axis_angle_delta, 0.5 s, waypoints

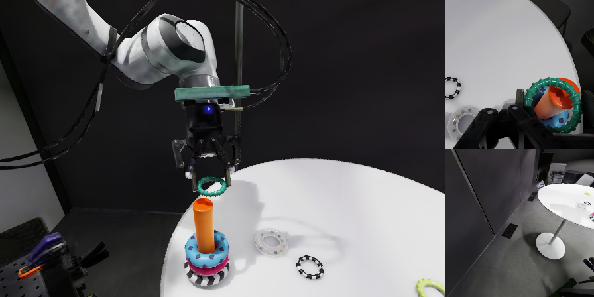R 468 -169 221, -35 -55 -76, -86 51 2, 64. Camera 205 -488 536, 59 64 -49, 73 -68 -1

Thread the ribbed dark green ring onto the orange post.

position: -2.2 -0.7 0.4; rotation: 0.17 -0.65 0.74 1.4; gripper: 2.4
